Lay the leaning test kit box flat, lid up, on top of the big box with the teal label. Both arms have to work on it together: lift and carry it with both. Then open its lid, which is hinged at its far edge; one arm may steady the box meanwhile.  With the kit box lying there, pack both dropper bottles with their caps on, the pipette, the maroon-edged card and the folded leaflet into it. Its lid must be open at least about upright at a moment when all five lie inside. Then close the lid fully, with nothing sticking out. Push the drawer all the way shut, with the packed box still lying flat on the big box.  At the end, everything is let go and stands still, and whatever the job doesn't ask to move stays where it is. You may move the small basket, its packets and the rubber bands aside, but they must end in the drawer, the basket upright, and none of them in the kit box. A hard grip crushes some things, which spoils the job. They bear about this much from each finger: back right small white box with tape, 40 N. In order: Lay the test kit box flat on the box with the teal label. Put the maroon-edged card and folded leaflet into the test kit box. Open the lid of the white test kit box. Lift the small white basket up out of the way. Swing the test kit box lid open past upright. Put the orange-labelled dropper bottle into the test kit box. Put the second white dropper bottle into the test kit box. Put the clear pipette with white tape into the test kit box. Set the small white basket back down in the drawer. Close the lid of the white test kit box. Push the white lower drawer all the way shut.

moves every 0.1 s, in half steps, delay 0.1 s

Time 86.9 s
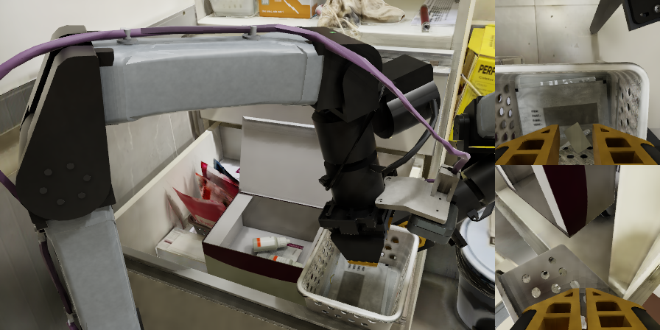C533 R544616370416551485553574459000 L536598345524597489455501411019

R497504492 L504504497
R497504492 L506504497
R497504492 L504504497
R497504492 L504504499
R497504492 L504504499
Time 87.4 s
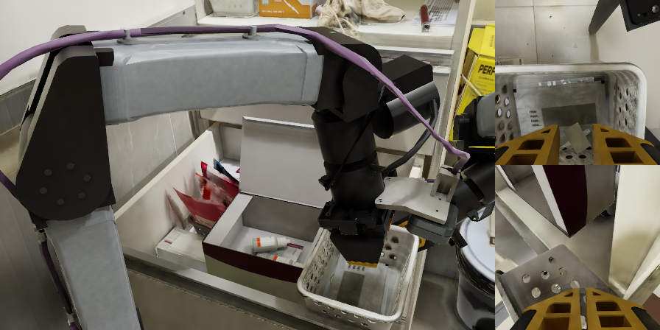C533 R544616370416551485553574459000 L536598345524596489454501411019

R497504492 L504504501
R497504492 L502504502
R497504492 L502504502
R497504492 L483500526502498502500
R497504492 L466498549
R497504492 L455498558
R497504492 L445494558503502506500
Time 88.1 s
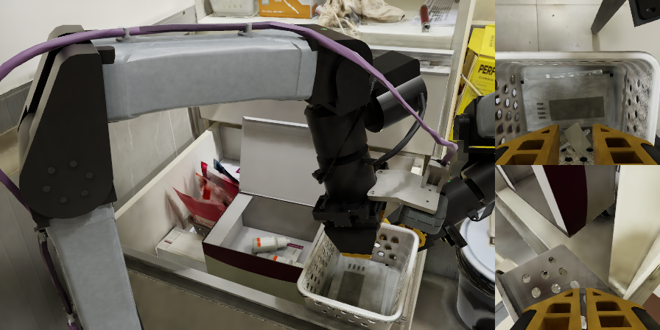C533 R544616370416551485553574459000 L534598350525596490457501410019

R497504492 L440492550501506506500
R497504492 L443490544501506506500
R497504492 L442486548501506506500
R497504492 L442484550501506504500
R497504492 L446484546501506504500
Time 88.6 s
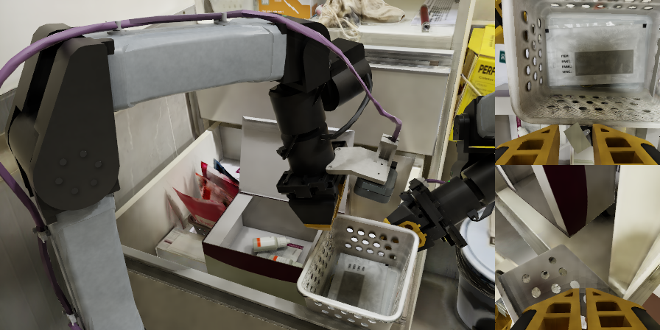C533 R544616370416551485553574459000 L524597363523597492460502408019

R497504492 L442490548499506506500
R497504492 L442494548499508508500
R497504492 L446498546497508508500
R497504492 L448518545495508509500
R497504492 L447534543495508509500
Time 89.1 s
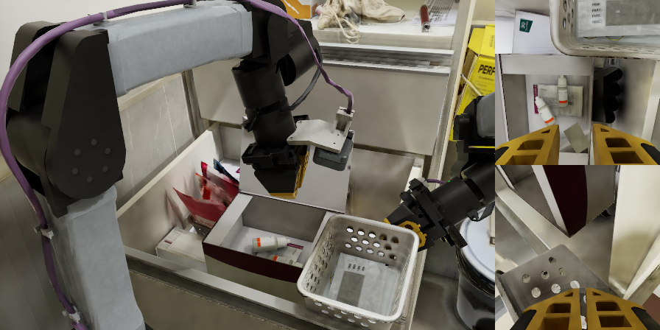C533 R544616370416551485553574459000 L514594377524597495462505408019

R497504492 L455538538495508509500
R497504492 L466558529495508509500
R497504492 L479578521497508506500
R497504492 L484586518497508506500
R497504492 L485596522499506504500
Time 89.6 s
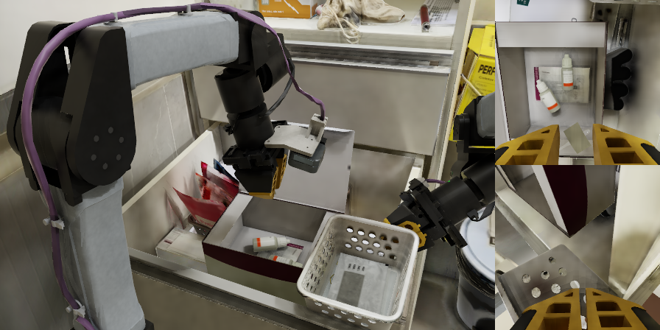C533 R544616370416551485553574459000 L506603384520598492460501408019

R497504492 L490600528
R497504492 L489594524
R510492497501500490500 L491596525
R522480501505502477500 L491598525
R529474502508504471500 L491594523
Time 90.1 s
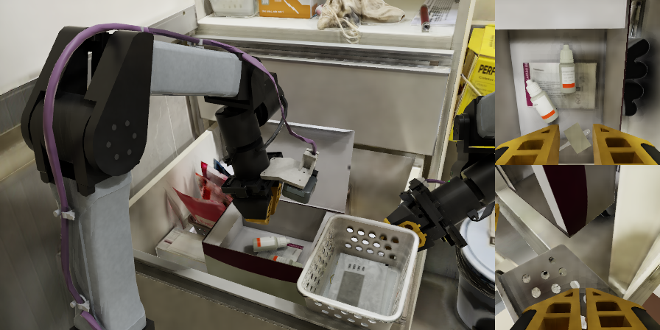C533 R544616370416551485553574458000 L504617388520598492459501409019

R545458508514506458500 L492598517
R561448516521510447500 L494598515
R562442514524512440530 L497598508
R560438512526516436530 L496596503
R548438498525516434518 L498568500500502502514
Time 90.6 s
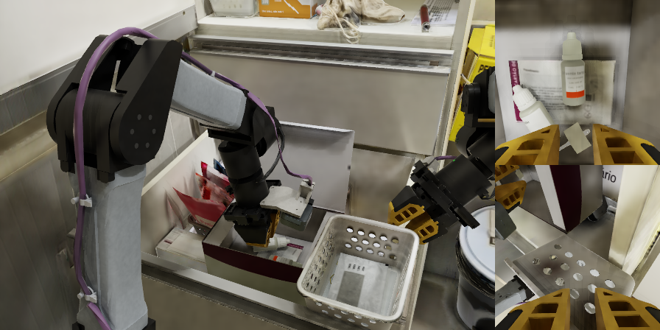C533 R548609369427568490565565461020 L503633391520598492459501409019

R537436489525518434500 L496544499500502502512
R530436486527520434500 L496526499500502502507
R528436486527524434500 L493522493
R522446485526524438500 L490492489499500504500
R518454487526526440500 L488462487
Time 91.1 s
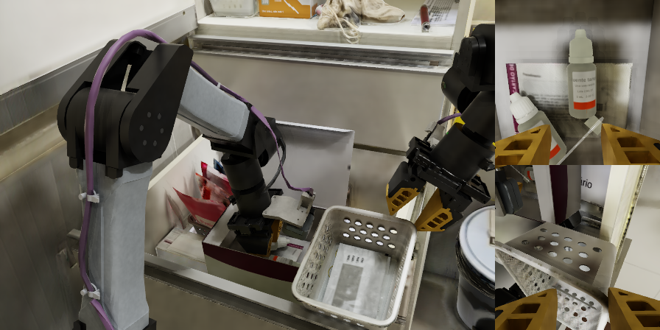C533 R548598363453588502583545467029 L504637393521598494459504409031

R520464495522526453500 L488454487499500504500
R509474493524528454500 L488426489503500504500
R501482492526530452500 L489400495506500503500
R506484499529528458500 L490404497506500503500
R507488507533532459500 L487400496509500505540
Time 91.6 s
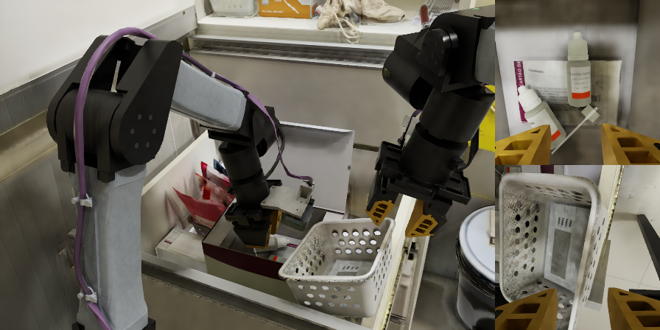C533 R541595355476597507592525469029 L504630392522598495459504409031

R506492513537534457500 L483404490507500507540
R498492514539530458500 L480408489507500509540
R494488517541532462500 L483400494511500509524
R497490523541536462500 L483398494513498508514
R495492521540534464500 L483402492511498509500
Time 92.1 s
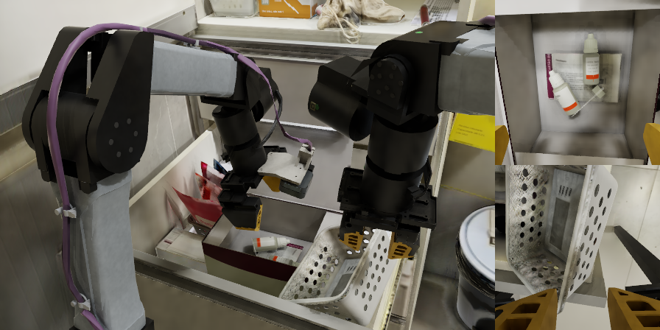C533 R534597348498599515594507467029 L504614394522597501459510409092

R506488529537530473500 L482424488509498509500
R511486535536528481500 L482434486507498509500
R513486539535524487500 L482442486505498509500
R509492535531520490500 L487442490507498507500
R507496533527516492500 L489442491509498507500
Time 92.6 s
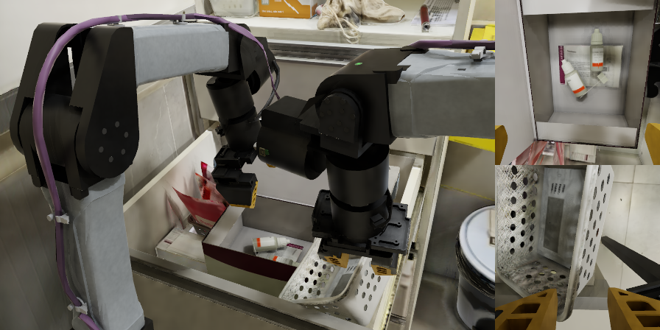C533 R531601346514597521592496461029 L503603396521598506459514410093

R507496533527514494500 L486450488509498507500
R505494536528512496500 L488452487509498505500
R503492538528512496500 L490452487509498505500
R499490540528512498500 L490452489509498505500
R497492541528512498500 L491452491509498505500
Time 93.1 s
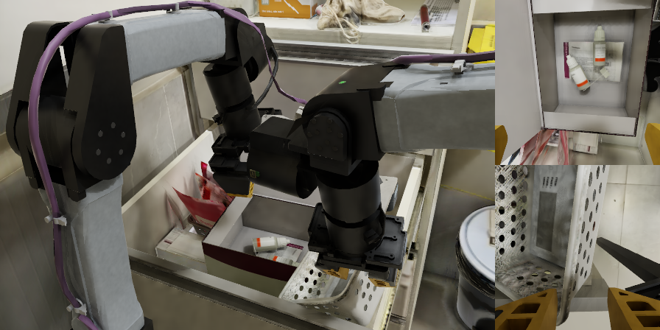C533 R531603344518596521591492459029 L502599396521598508459516410093

R497490541528510500500 L492456489507498505500
R500488544528510500500 L492462489507498505500
R502486544526510500500 L492470487507498505500
R502486544526510500500 L492474487505498505500
R502486544526508500500 L492474487504498503500
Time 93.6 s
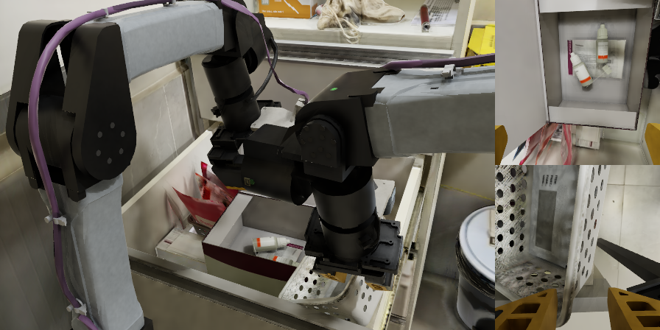C533 R530604344519596521590491458029 L502596397520597509459517410093

R502486544526508500500 L494474487504498503500
R503486540524508501500 L496476488504500503500
R505486534520506501500 L497482492
R505488524516504500500 L497494496
R506490515510502499500
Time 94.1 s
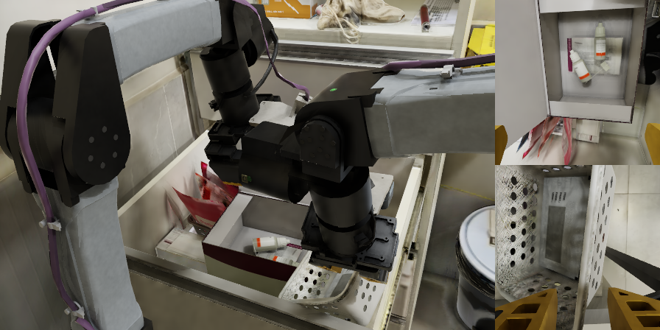C533 R530603348520594529589495455030 L501592395519598512459519411093

R505492507 L500504502
R503494504 L500504502
R502496500 L502504502
L502504502
hold
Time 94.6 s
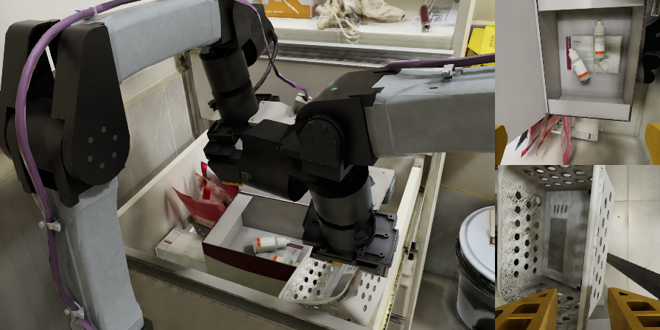C533 R531603349521593532589495454030 L501592395518598512459518411093

hold
hold
hold
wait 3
R484504514500506488494
R470508528501512476494
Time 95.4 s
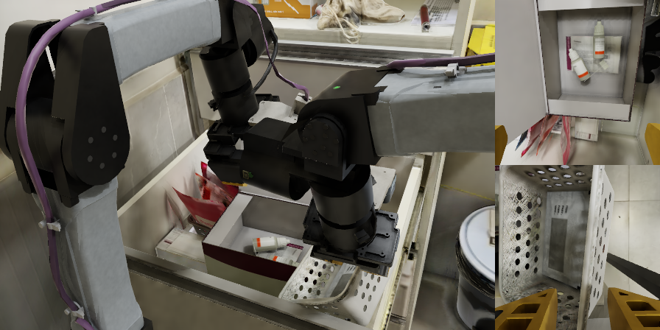C533 R531602349521592532589496454029 L501592395518598512459518411093

R461516542499514464488
R465526541498516456491
R487534526496510454495
R502538516492506455500
R517542506490504455500
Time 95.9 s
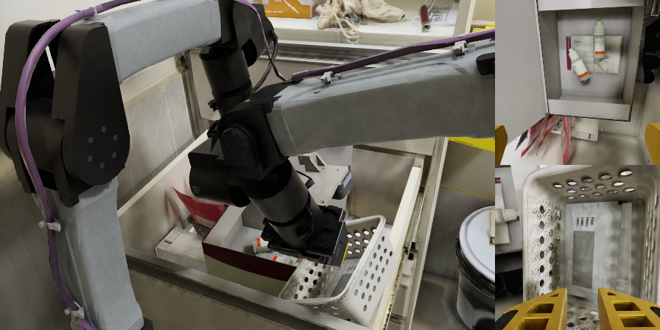C533 R522608358539588528583481447016 L501592395518598512459518411093

R519544504488502455500
R524540499486500459500
R527536492487500461500
R531530490487500465500
R535530487487500465500
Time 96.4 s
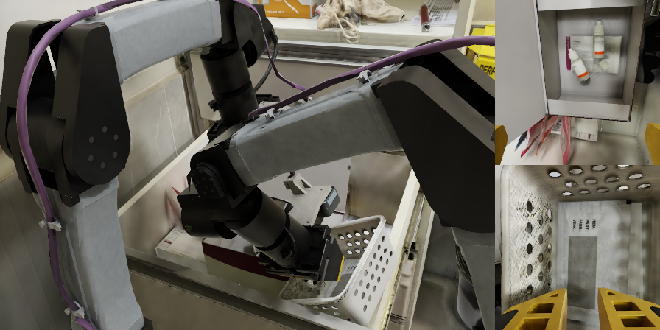C533 R524617359554581523577463448016 L501593395518598511459518411093

R531520488488500471514
R528510486491500475514
R526502486491500477540
R524500487491500479540
R524502487491500479535
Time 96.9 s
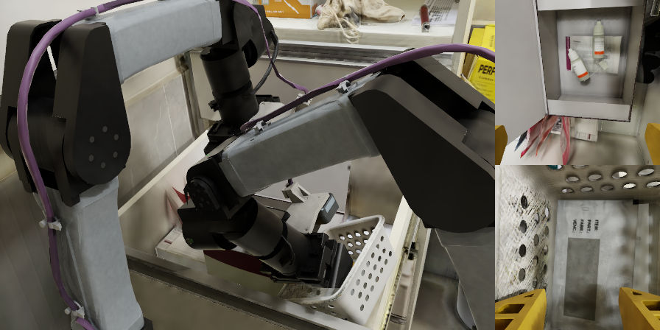C533 R525620359558578521575458449048 L501593395518598511459518411093

R521504489493500479527
R521500489494500483527
R515496492494500487527
R513496492495500491527
R513496492495500491527
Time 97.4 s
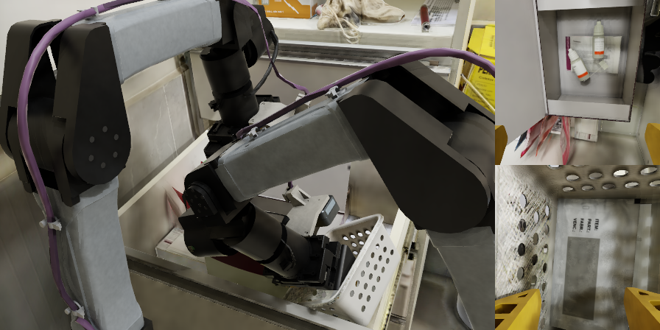C533 R526621359562575520572454449052 L501593395518598511459518411093

R515484492499496504527
R517472492504494516527
R519460491508490527527
R517452494511488535527
R510458499514486543527
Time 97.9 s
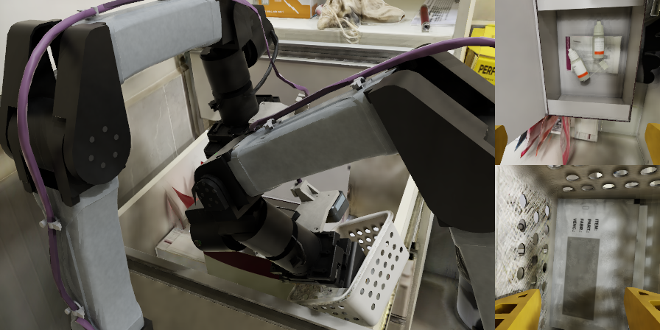C533 R529617357559577522575458449052 L501593395518598511459518411093

R499464504517486550527
R489466506522486558527
R483466506522486562527
R475466509525486567527
R471464512525484569527
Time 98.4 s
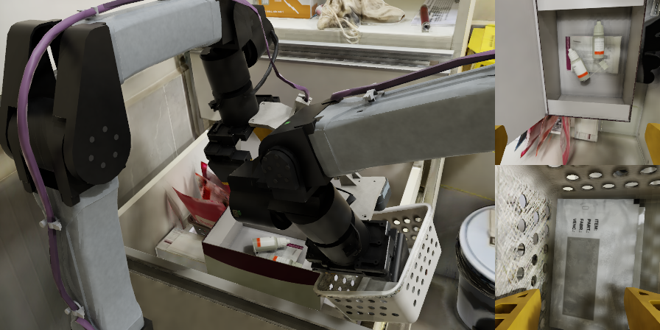C533 R538609352543585530584475452052 L501593395518598511459518411093

R462474519522486556527
R453482525518490544527
R445490530516492532527
R447494529514494530527
R451492529514494528527
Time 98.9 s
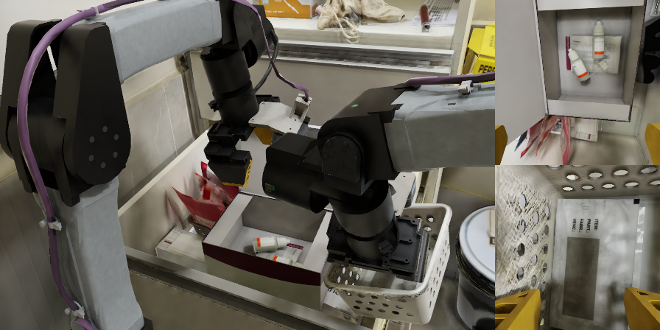C533 R539606351529589535588490454052 L501593395518598511459518411093

R451492529514494528527
R455492528516496526527
R463490525515498524527
R469490522513498520527
R474492520510500515527
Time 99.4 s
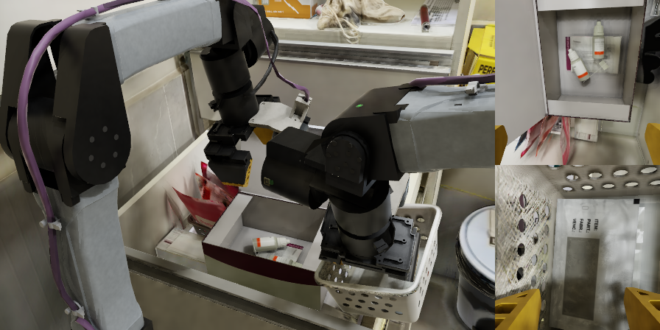C533 R536606352522590538590497456052 L501593395518598511459518410093

R482496517507500509527
R487498510505500505527
R493498507503500504527
R496500503502500500527
R500500500500500500527
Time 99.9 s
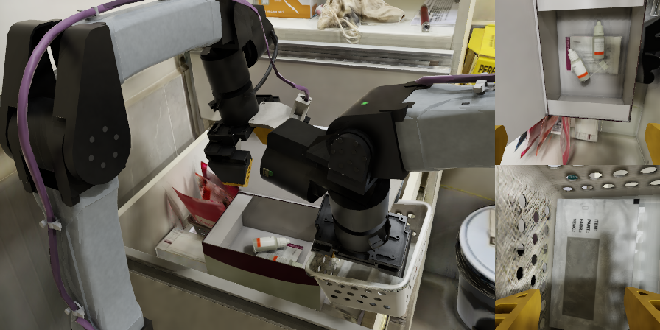C533 R533605354517590541590503456052 L501593395518598511459518410093

R502500500500500498527
R502500500500500498527
R490508501506498511527
R480514503509494525527
R470520504515490536527
R461514507518488544527
